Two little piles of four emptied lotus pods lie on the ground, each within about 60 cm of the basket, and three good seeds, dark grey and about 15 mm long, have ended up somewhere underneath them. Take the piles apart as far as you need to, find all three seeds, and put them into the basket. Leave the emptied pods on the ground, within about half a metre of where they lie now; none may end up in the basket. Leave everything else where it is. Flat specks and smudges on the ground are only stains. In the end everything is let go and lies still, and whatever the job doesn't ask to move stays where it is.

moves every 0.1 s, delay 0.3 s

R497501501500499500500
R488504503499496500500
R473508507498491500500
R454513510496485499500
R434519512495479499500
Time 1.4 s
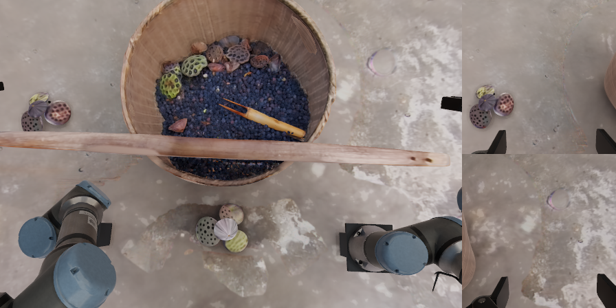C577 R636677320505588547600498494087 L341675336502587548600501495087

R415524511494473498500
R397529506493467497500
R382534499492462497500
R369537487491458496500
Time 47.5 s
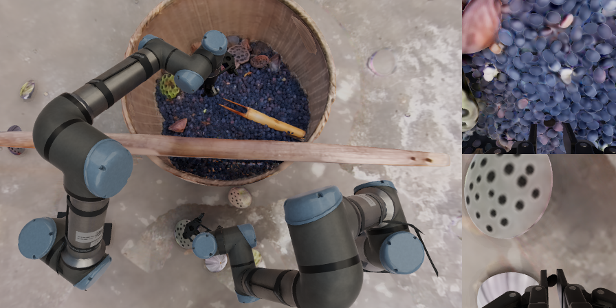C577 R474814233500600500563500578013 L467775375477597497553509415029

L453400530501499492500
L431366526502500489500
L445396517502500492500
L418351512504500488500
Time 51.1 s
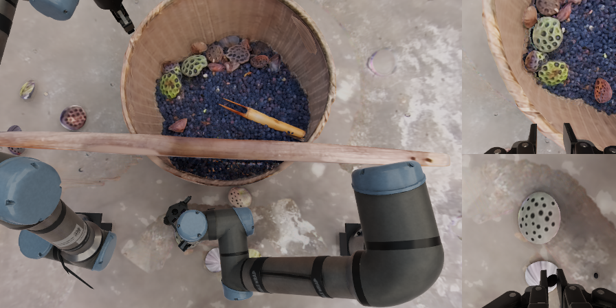C577 R463765240489599489567516572013 L423691386501600503554502416029

R517410516495503506490
R514433512497502505490
R510455508498501503490
R506475504
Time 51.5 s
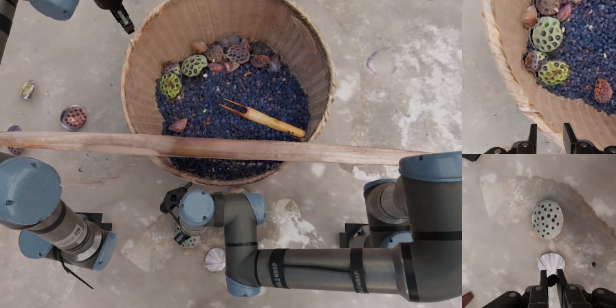C577 R465739244483597483568524569013 L423691386501600503554502416029

R503487502
R501493501
R501496501
R500498500
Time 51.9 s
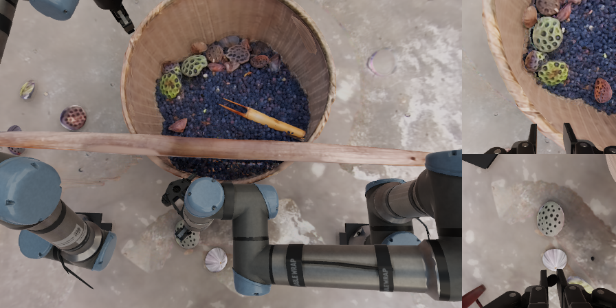C577 R468726247480596482568527568013 L423691386501600503554502416029

hold
hold
hold
hold
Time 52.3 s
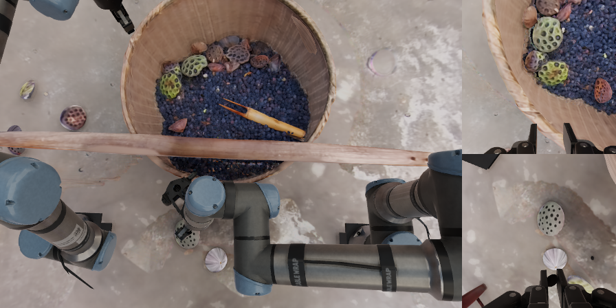C577 R468725247480596481568528568013 L423691386501600503554502416029

R498495518502502500490
R498479564506508499490
R505459623512515497490
R506463614511514497490
R521450649514518495490
R521462613510514495490
R534455627511515494490
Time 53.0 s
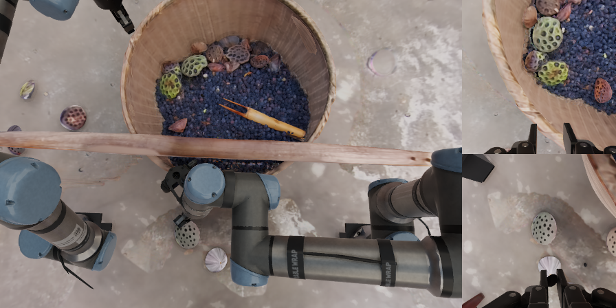C577 R467720260479597487572525565013 L423691386501600503554502416029

R528467594508511495490
R530470584507510495490
R522480556505507497490
R515488536503505498490
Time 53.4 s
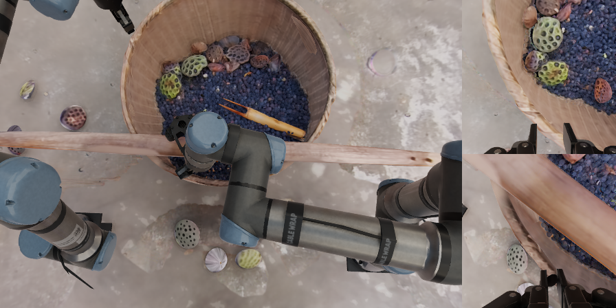C577 R472709290482598499580516557013 L423691386501600503554502416029

R508494520502503498490
R504498510
R502500505
R501501503
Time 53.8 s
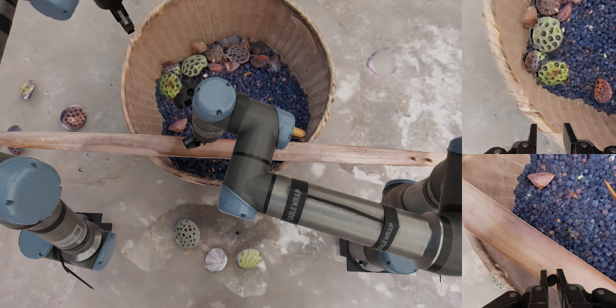C577 R478703306484599505584511553013 L423691386501600503554502416029

R500502501
hold
hold
hold
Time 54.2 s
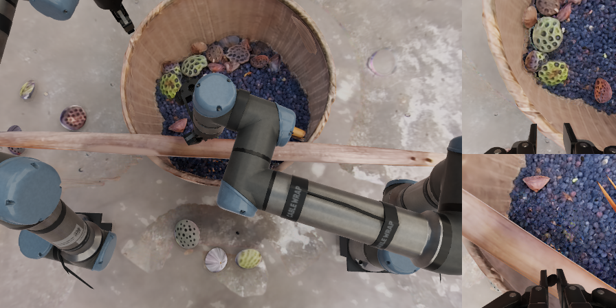C577 R479703308485599505585510552013 L423690386501600503554502416029

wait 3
R500508510
R503530539499504498490
R511563581499509496490
R527601626497515493490
R525588611498513494490
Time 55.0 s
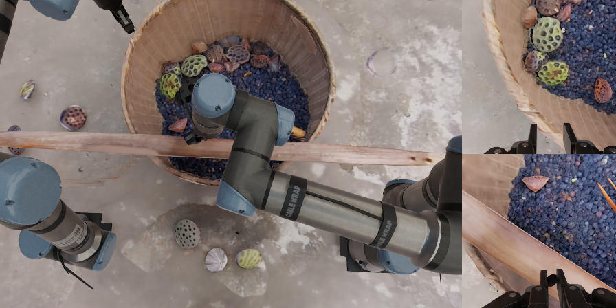C577 R478704308486599506585509552013 L423690386501600503554502416029

R522567584498510496490
R539586600498512495490
R532565576498509496490
R556596604497513495490
